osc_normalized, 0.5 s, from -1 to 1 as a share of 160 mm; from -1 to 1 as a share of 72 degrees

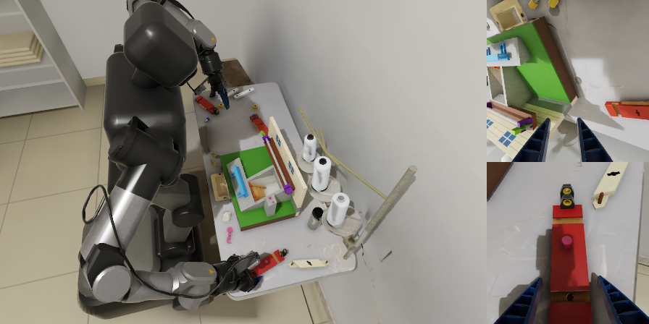R 223 -388 28, 67 22 -70, 31 -95 0, 57. L 268 287 191, 18 -60 -78, 30 79 -54, 26. Camera 115 -677 1085, 14 58 -80, 97 -23 0

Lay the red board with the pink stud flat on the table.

[0.034, 0.011, -0.039, 0.000, 0.000, 0.000, -0.15, 0.000, 0.000, 0.000, 0.000, 0.000, 0.000, 0.49]
